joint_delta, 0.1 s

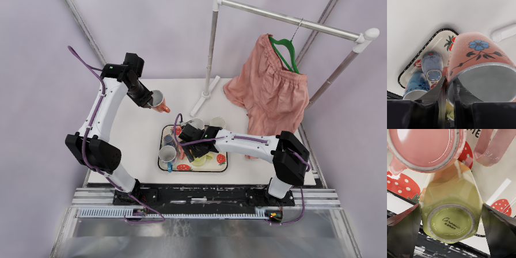R joints 62 101 74 -42 14 29, 189 18 92, 35 20 -91, 52 -85 1, 77. L joints -11 98 107 -78 -7 -55, 352 234 252, 36 5 -93, 67 -71 22, 7. Camera -112 16 856, 49 3 -87, 1 -100 -3

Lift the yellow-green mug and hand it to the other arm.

R502494500501503501459 L500500500500500500493
